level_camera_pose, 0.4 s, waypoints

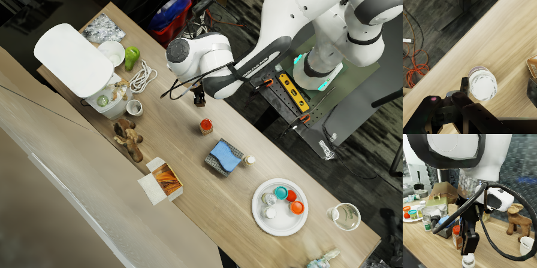R 7 1023 351, 21 98 -1, 3 -1 -100, 63. Camera 1165, 0 98 19, 100 0 0
R502756338521598499503499400063

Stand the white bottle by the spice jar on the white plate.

R497758339521598501504500400063
